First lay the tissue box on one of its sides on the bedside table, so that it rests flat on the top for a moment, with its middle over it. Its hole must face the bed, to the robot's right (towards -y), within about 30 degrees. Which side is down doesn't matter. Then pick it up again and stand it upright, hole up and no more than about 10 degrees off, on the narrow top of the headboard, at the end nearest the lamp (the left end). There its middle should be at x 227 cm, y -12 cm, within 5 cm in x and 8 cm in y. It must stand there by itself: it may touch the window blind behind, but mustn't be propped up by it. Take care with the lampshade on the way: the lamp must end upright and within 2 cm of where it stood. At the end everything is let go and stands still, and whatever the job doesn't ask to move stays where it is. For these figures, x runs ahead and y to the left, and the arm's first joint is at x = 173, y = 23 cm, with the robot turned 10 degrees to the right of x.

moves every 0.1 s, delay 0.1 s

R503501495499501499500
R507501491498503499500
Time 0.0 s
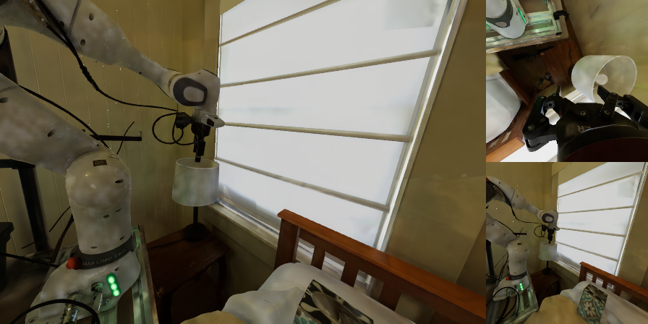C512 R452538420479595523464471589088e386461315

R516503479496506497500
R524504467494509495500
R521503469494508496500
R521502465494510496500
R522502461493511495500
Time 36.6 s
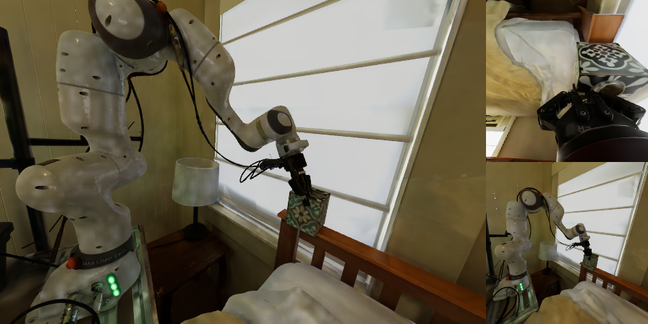C512 R563558367533587463568505573019e440456347

hold
hold
hold
R499500499500501501531
R499500499500501501531
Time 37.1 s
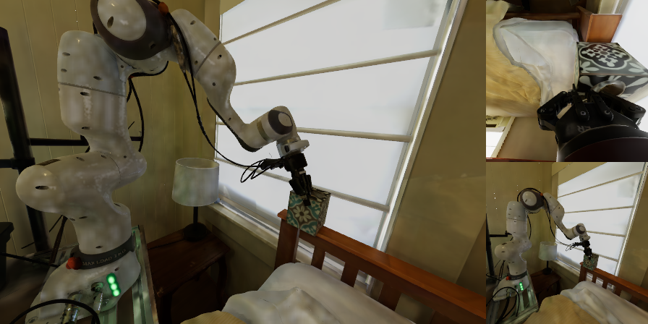C512 R563558367533587463568505573019e441456347

R499500499500501501531
R498500499500501501522
R497500499499501501513
R497500499499501501505
R498500500
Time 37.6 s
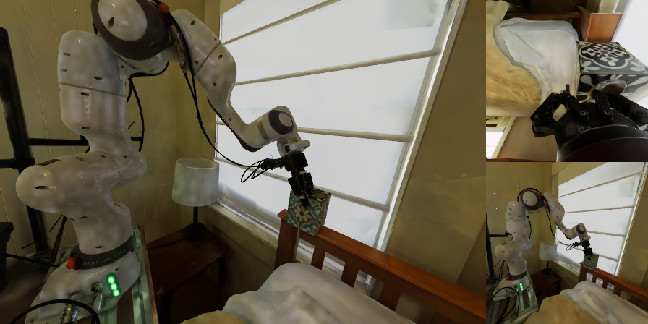C512 R564558367533587463569505573050e441456347

hold
hold
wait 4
R498496502
R497493503
R493483507
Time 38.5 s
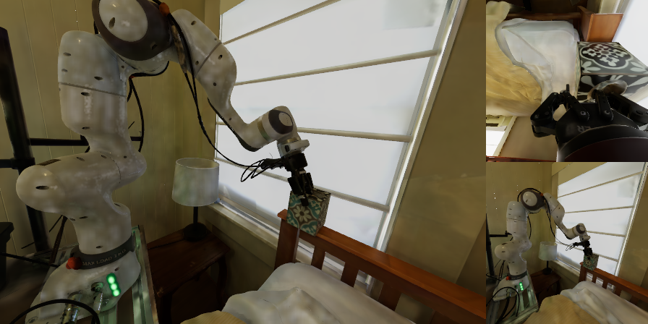C512 R563558367532587462569506572051e441456347

R489475510
R483463512
R477455512
R472451508
R468451504
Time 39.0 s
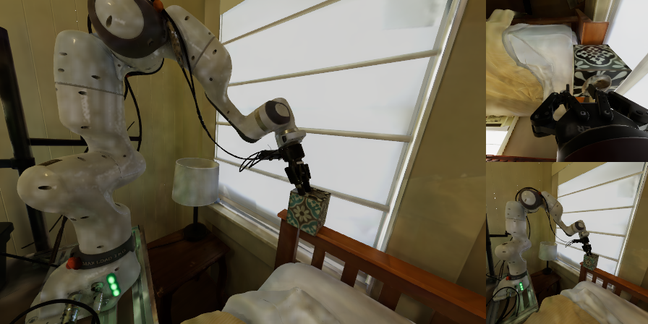C512 R560549372532587462570505571051e437455348

R472461500
R476471497499497501500
R482485495499497501500
R487495494
R490500494
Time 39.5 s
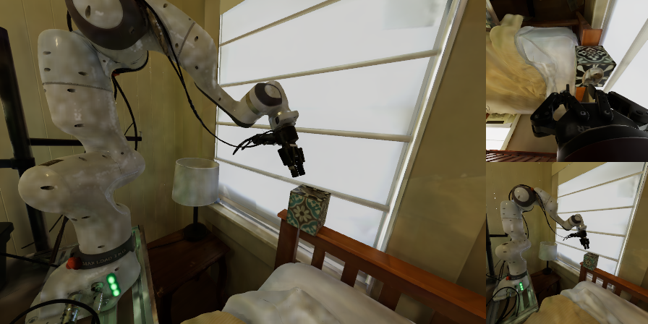C512 R554536374532587463570505571051e427453349

R491502494
R492501494
R493500495
R496498495
R499498497
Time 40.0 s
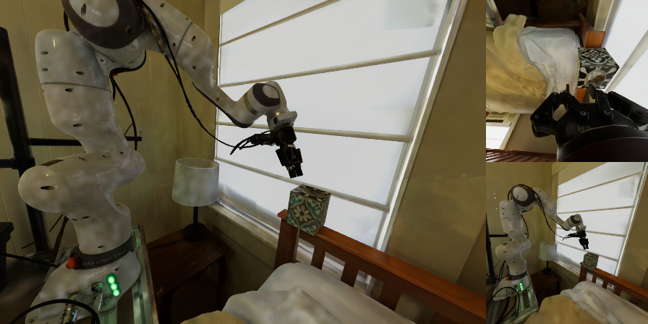C512 R552537373531587462569507572051e425453349

R501499498
R503500500
R503501501
R503501502
R502501502
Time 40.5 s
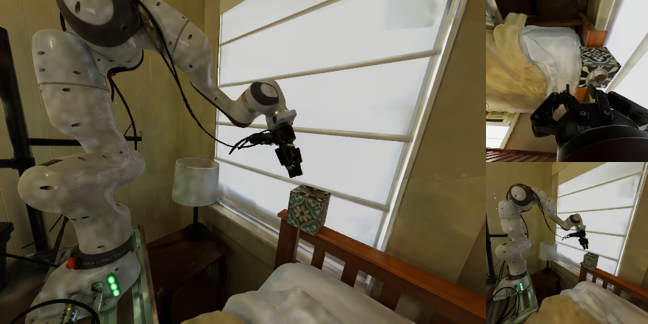C512 R551536372532587462569506573051e423453349

R501501502
R501501502
R501501501
R501501501
R501501501
R501501501
R501501501
R501501501
R501501501
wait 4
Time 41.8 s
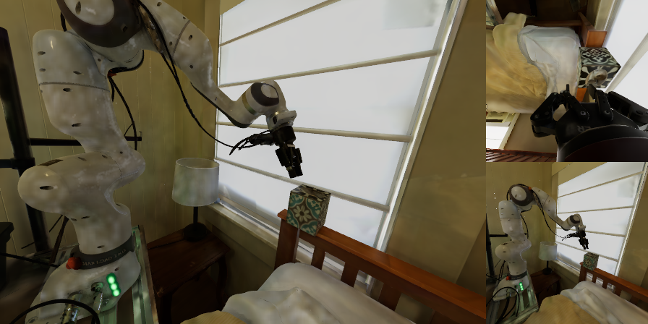C512 R551536373532587463568506573051e424453349

hold
hold
hold
hold
hold
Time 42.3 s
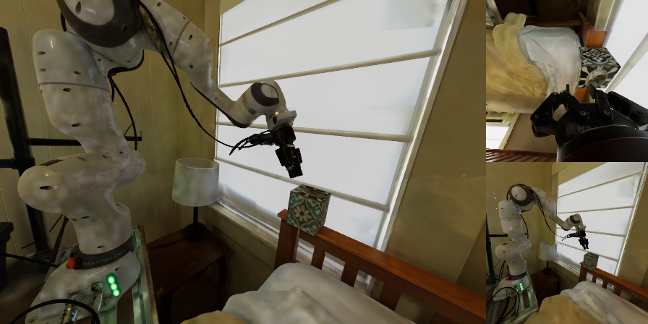C512 R551536373532587463568506573051e424453349

hold
hold
hold
hold
hold
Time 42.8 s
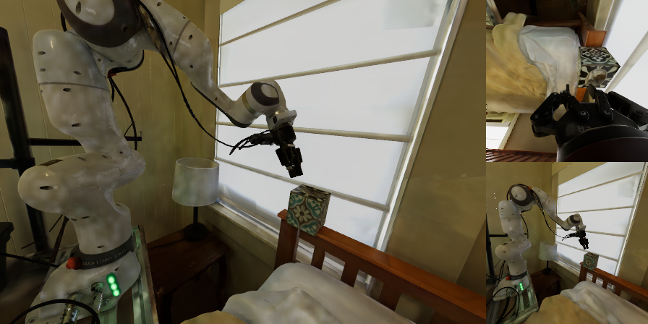C512 R552536373532587463568506573051e424453349

done
